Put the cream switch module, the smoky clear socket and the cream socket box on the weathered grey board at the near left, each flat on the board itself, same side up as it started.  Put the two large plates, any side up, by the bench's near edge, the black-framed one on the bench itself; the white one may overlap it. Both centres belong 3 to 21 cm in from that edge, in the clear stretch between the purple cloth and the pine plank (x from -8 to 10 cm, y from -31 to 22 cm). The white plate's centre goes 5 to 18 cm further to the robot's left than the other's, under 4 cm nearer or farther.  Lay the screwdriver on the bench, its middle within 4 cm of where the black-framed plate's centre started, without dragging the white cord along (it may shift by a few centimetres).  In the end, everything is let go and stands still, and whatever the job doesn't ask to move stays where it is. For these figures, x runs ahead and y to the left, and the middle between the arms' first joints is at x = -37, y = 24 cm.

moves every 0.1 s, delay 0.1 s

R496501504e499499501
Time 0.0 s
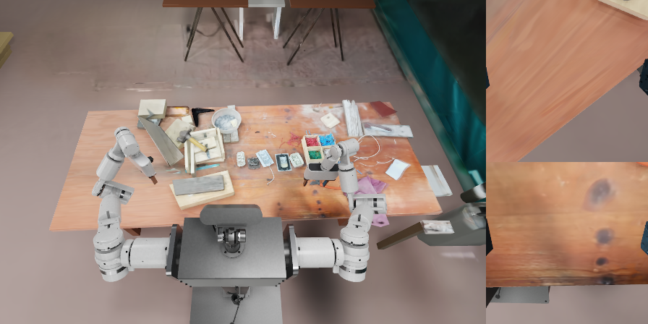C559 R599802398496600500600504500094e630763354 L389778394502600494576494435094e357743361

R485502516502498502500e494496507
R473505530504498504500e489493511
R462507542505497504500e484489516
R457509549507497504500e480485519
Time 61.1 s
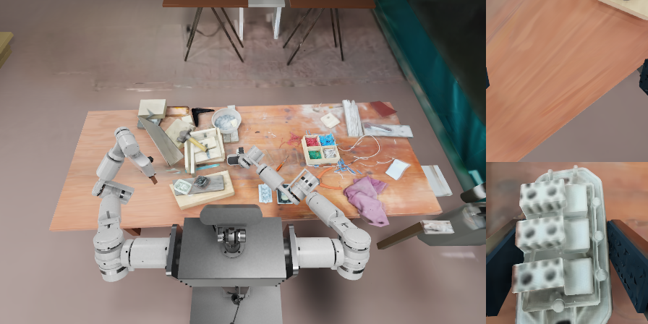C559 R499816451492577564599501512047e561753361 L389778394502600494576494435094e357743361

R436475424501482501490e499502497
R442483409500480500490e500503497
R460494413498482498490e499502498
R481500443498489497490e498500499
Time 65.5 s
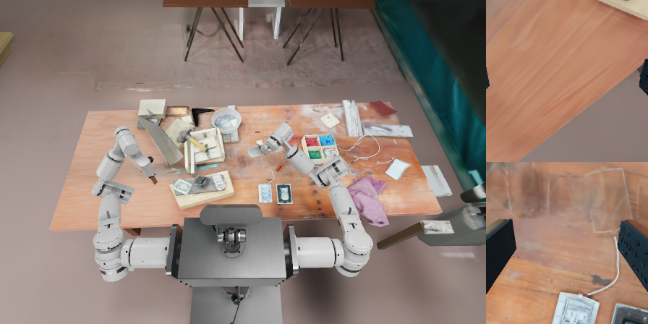C559 R524784433488591541597501526064e590740374 L389778394502600494576494435094e357743361

hold
hold
hold
hold
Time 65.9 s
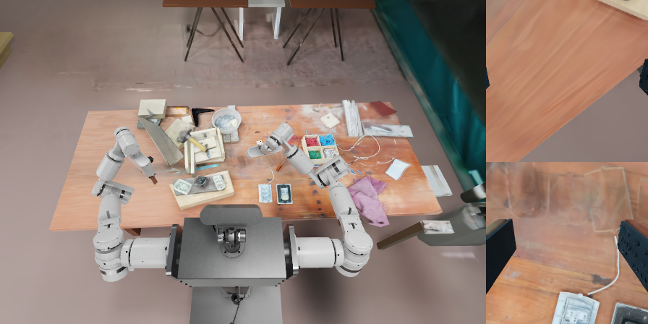C559 R524785433488591540596501526064e590740374 L389778394502600494576494435094e357743361

hold
hold
hold
hold
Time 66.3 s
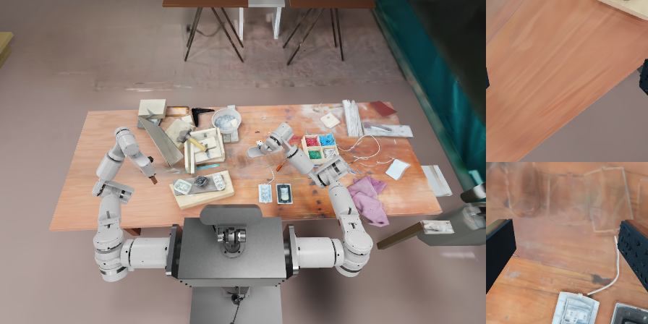C559 R524785433488591540596501526064e590740374 L389778394502600494576494435094e357743361

hold
hold
hold
hold
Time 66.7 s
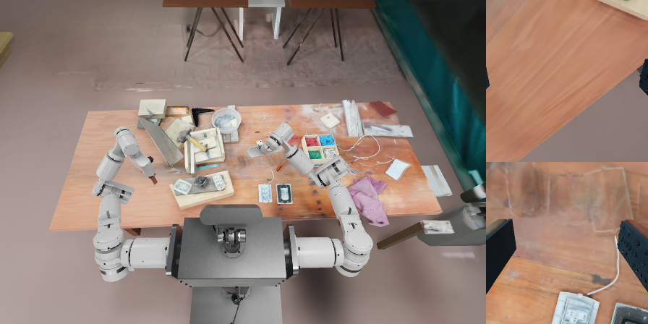C559 R524785433488591540596501526064e590740374 L389778394502600494576494435094e357743361

done
